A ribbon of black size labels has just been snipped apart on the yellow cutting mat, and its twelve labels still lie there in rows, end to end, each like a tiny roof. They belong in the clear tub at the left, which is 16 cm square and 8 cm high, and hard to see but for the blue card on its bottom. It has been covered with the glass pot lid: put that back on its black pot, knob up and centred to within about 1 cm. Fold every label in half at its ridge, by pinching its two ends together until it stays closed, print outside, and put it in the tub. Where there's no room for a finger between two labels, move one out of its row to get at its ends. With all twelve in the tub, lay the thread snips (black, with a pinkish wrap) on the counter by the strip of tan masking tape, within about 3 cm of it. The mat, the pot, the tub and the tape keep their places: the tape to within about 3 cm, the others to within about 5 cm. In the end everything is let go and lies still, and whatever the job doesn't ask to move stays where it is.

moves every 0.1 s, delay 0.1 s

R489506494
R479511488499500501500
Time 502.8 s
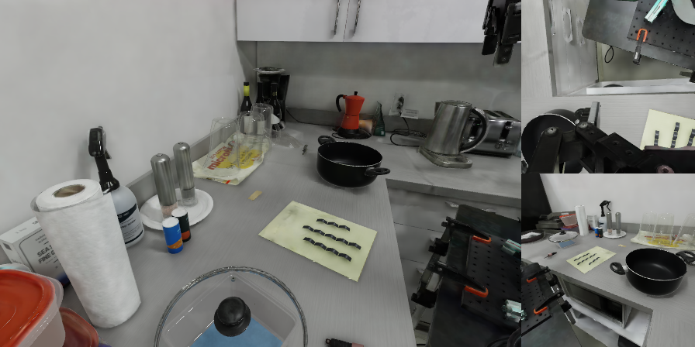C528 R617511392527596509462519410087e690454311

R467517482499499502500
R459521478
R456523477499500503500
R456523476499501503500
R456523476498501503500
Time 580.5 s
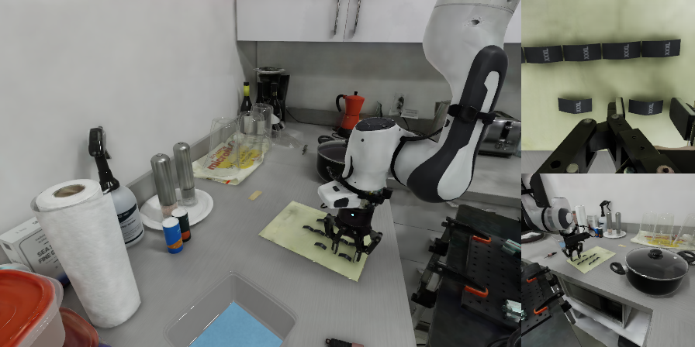C528 R556622373500600500582500443048e610460370

hold
R500501500500500500460
R500501500500500500460
R500501500500500500460
R500501500500500500464
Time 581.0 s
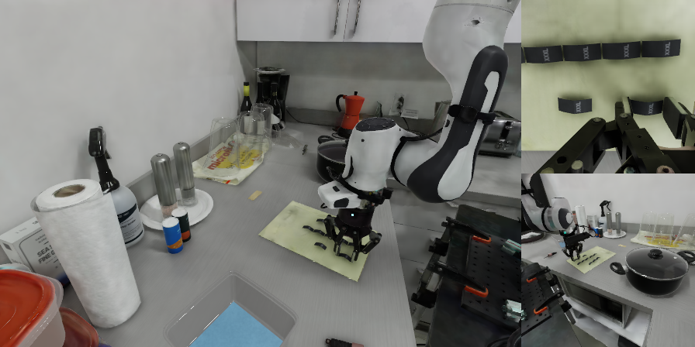C528 R556622373500600500582500443022e610460369

R500501500500500500473
R500500500500500500482
R500500500500500500491
R500500500500500500495
R500500500500500500495
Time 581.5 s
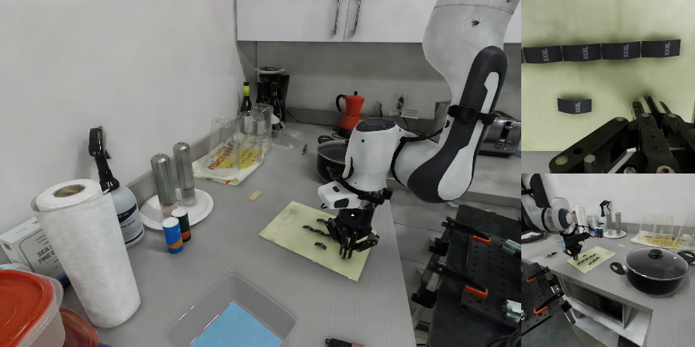C528 R557622373500600500582500443005e611460369

R500500500500500500495
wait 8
R499481499
R498462499
R489453493
R486448490
R481456484502499498495
R477465477502498497495
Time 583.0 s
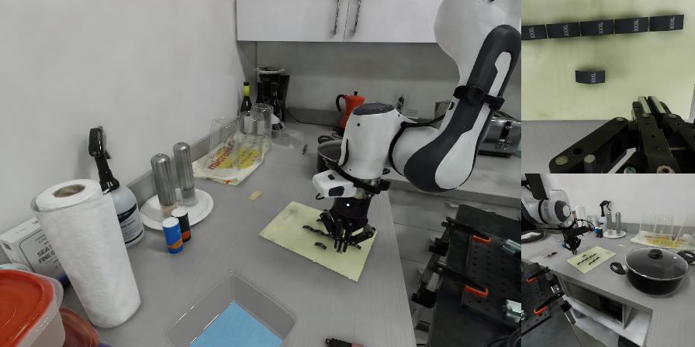C528 R549610368498600500582502442005e615455366

R473474475501498497495
R468480473
R465483472
R463485471
R462487470499502497495
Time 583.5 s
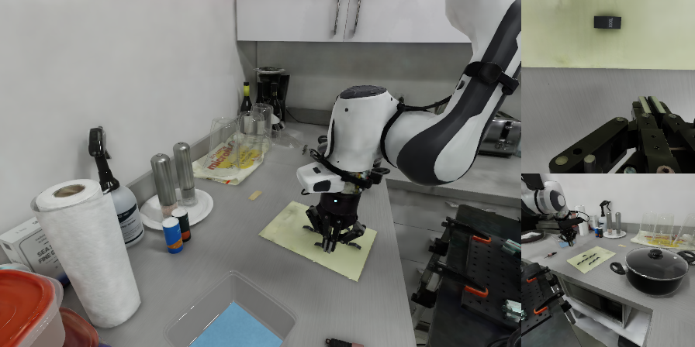C528 R538604360498600502583503444005e615454361

R461489469498502497495
R461491469498502497495
R460492469497501497495
R459492468497501497495
R459492468497502497495
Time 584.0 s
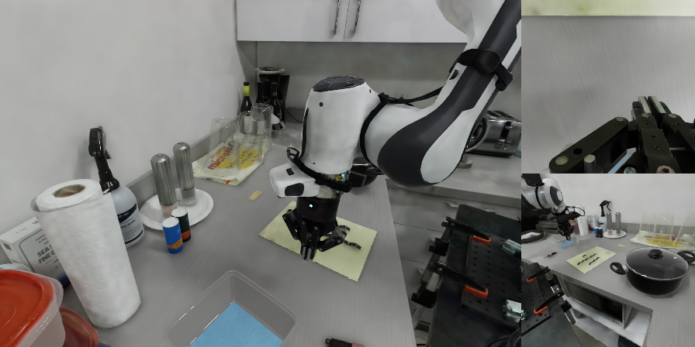C528 R524600349497600502583503444005e610456358

R459494467498502497495
R459495466498502497495
R459496466498501497495
R458498467498501497495
R457499469498501497495
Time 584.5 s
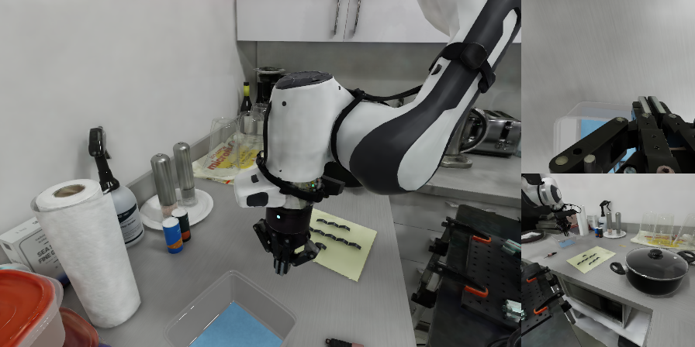C528 R509597337497600502582503444005e602461356

R457500470498501497495
R456501471498501497495
R456502471499501497495
R456502471499501497495
R456505471499501497495
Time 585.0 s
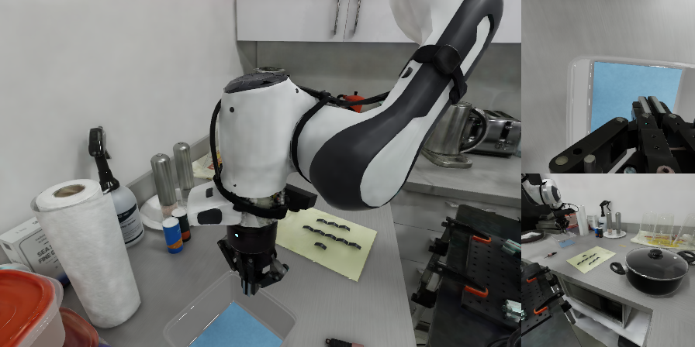C528 R495597326498600501582502443005e593470353

R456507471499500497495
R459518475500500497495
R464525479
R473524486
R482525493
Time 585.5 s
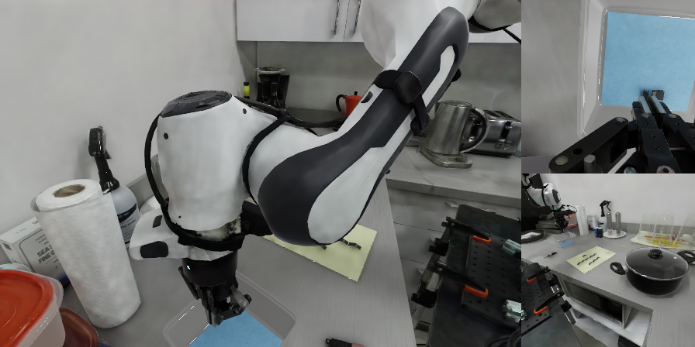C528 R483603316498600500582501443005e584480349

R488523498
R492519501
R493516502
R494512501
R494509500
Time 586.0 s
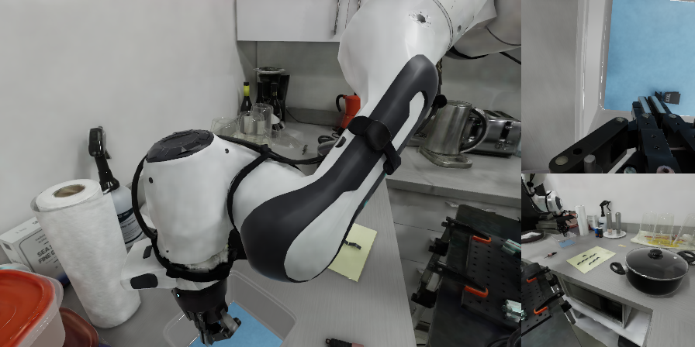C528 R481612316500600501582500443005e580488347

R494507499
R493506498
R493506498
R493506499
R494504499
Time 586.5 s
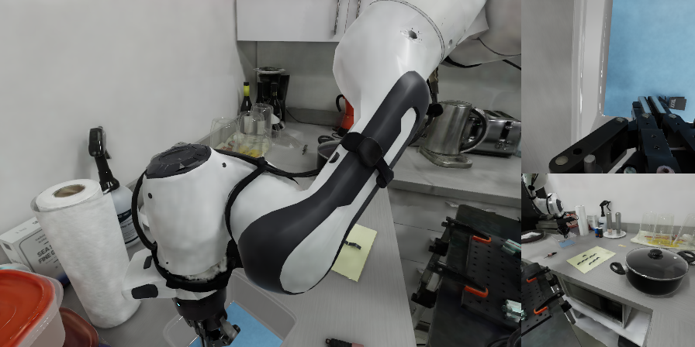C528 R481616316501600501582500443005e579491347

R494502500
R494499500
R494497500
R494497500
R495497500
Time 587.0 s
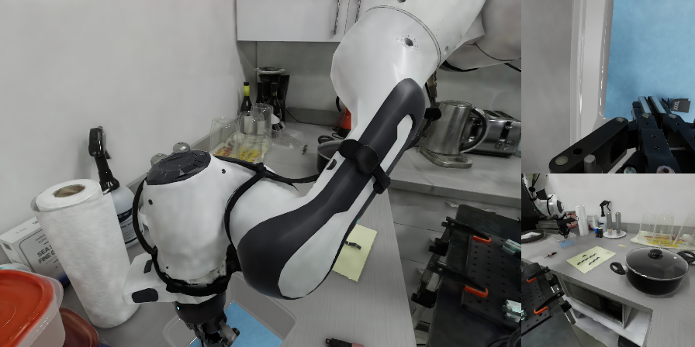C528 R480616316500600501582500443005e578492347

R496498499
R498499499
hold
hold
hold
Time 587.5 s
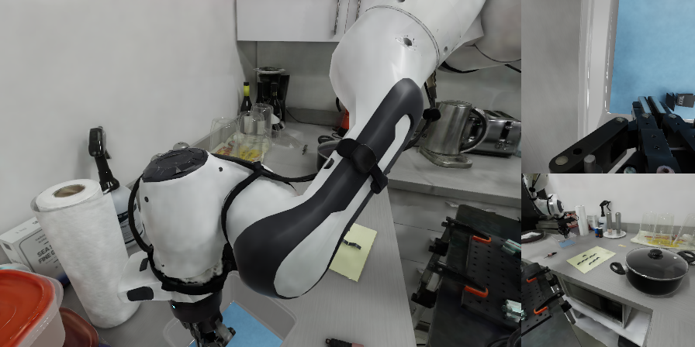C528 R479616316500600501582501443005e578492346

R502499501
R502499501
R502499500
R502499500
hold
hold
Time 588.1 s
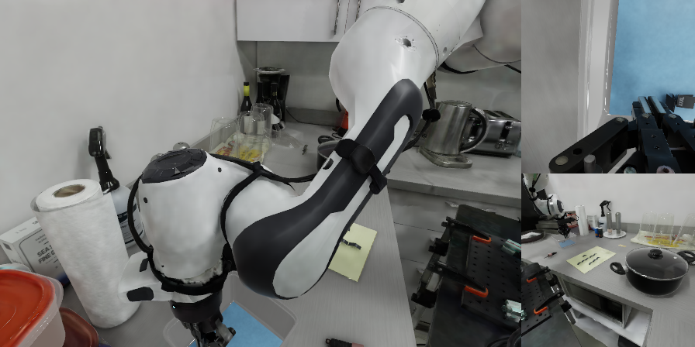C528 R479616316500600501582500443005e578493346

R501497499499500500514
R501495499499500500512
R501484499499500500511
R501474499
R505461502
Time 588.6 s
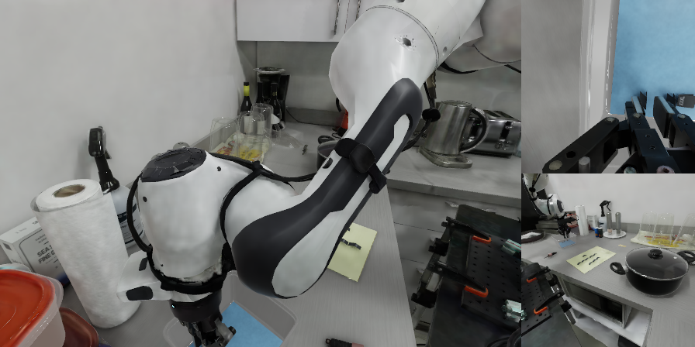C528 R478615316500600501582501443017e579491347

R509450505
R519451514
R530455522
R541469531
R548480536
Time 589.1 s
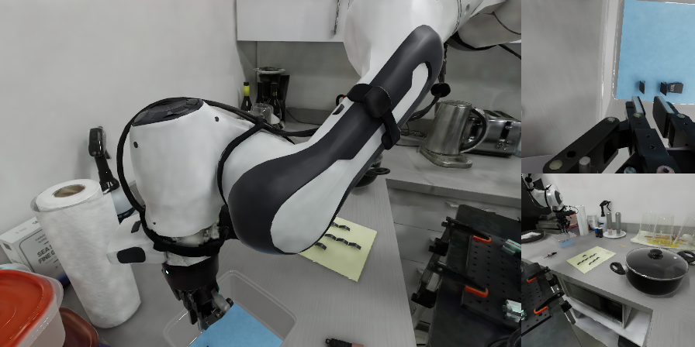C528 R480600320499600501581501442017e583482349

R551489537499499499531
R550493535498499500531
R550495533498499501528
R549495532498499501519
R548494532499499502511
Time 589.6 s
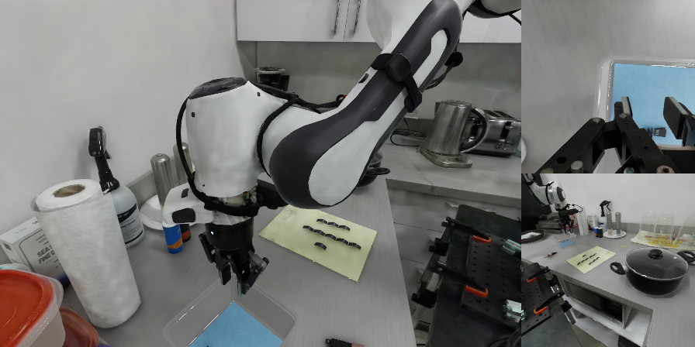C528 R493600335502600501581499442045e591472355

R548494531
R547495531
R548496531
R547497531
R546499531
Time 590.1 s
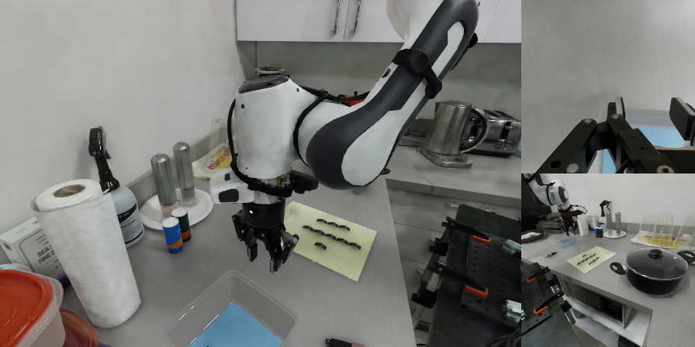C528 R508601350502600501581499442047e600465360

R546500531
R545502531
R545502531
R544503532
R543503531
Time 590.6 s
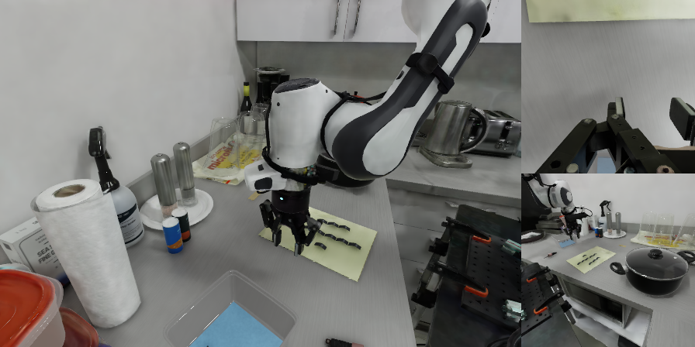C528 R520603362502600501581499442047e606461364

R543503531
R543504531
R542504531
R541507530
R540510529
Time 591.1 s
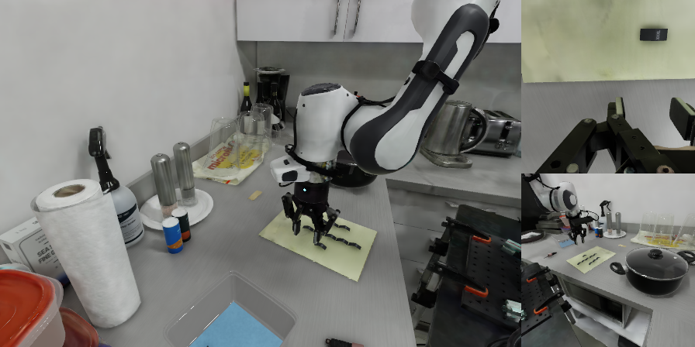C528 R534608376502600500581498441047e611459368

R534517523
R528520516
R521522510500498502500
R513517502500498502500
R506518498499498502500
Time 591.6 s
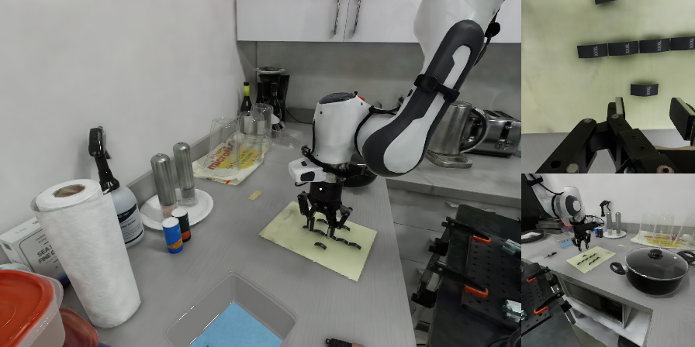C528 R542613383503600500580498440047e612460371

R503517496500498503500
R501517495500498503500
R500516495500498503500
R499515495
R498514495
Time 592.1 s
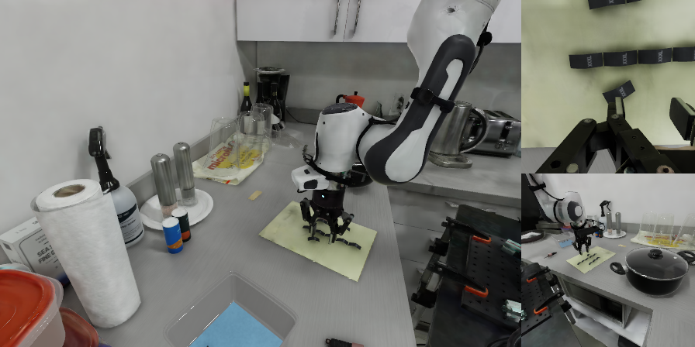C528 R544618383502600500581498442047e610462373

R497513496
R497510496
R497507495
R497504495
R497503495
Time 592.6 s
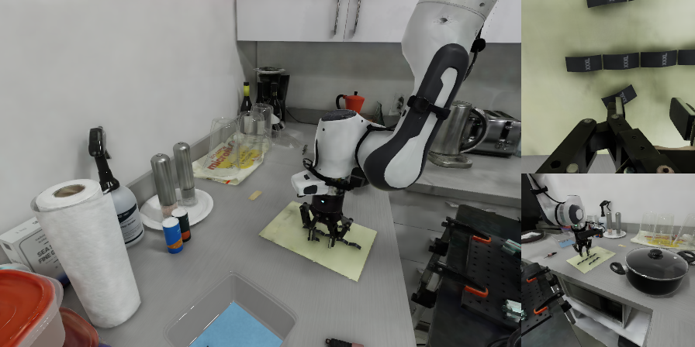C528 R543621384502600500581498442047e608464374

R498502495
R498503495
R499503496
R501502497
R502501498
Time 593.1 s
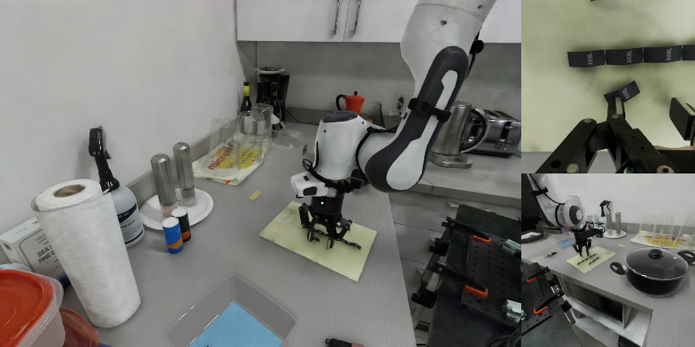C528 R542622383500600500582500442047e607465374

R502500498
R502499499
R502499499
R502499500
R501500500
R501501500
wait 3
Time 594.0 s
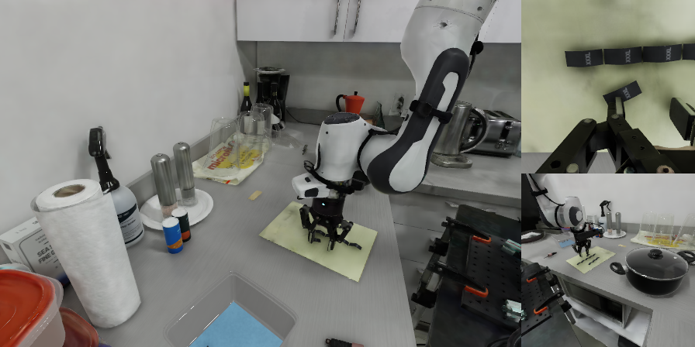C528 R543622382500600500582500442047e608464374

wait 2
R500500501
R500499501
R500486501
R500473500
R500469501500492499500
R502469501500484499500
R500467511500477498500
R496466521499473498500
R497472520499469498500
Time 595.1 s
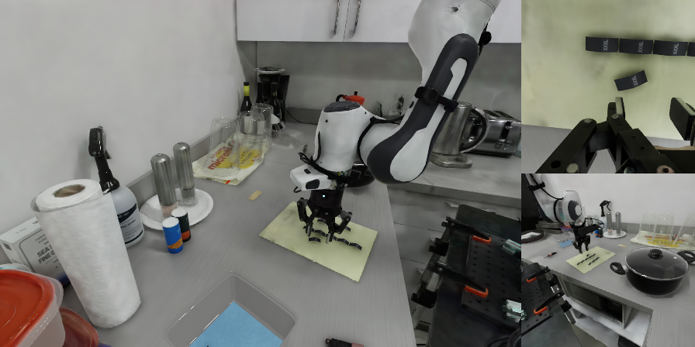C528 R541614384499600501591502458047e612461374

R498480515499466498500
R500498506499474498500
R501512501499484498500
R501517499499491498500
R500520500498495499500
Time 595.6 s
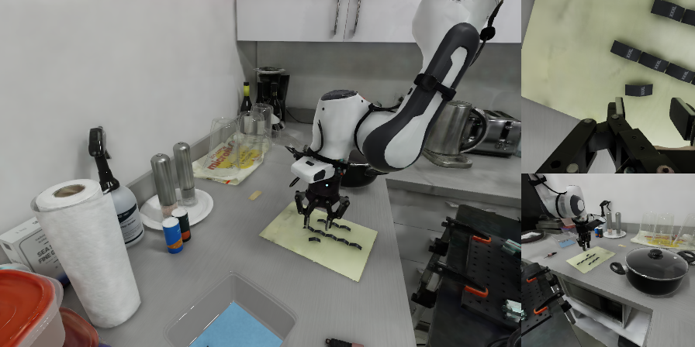C528 R541613387500600501599501483047e614461376

R496520502499496499500
R494518503499497500500
R492516503
R492513502
R492512502
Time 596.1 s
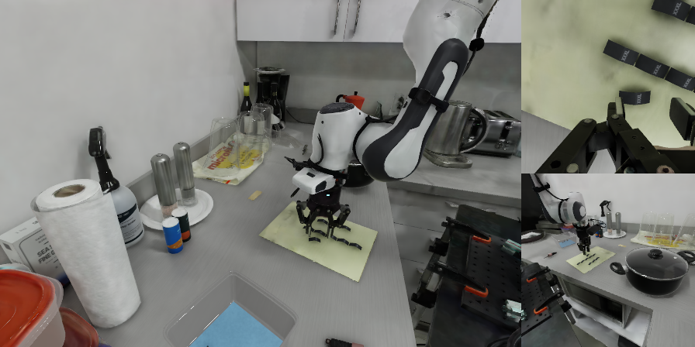C528 R542619387501600500599499486047e611465379

R492511502
R493508502
R493505502
R493503503
R493501503
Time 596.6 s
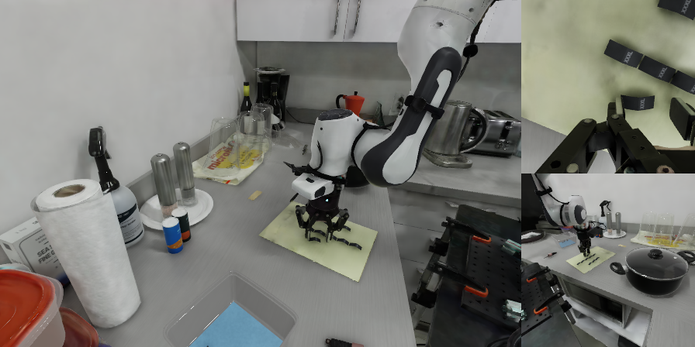C528 R542622387501600500599499486047e610466380

R493500503
R494501502
R496501501
hold
hold
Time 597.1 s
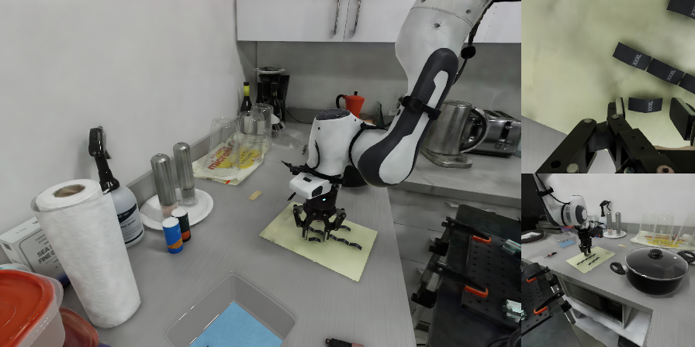C528 R540622388500600500599500486047e609467380

hold
hold
hold
hold
R501500500
R501502500
R501502500
R501502500
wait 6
R500500500500500500460
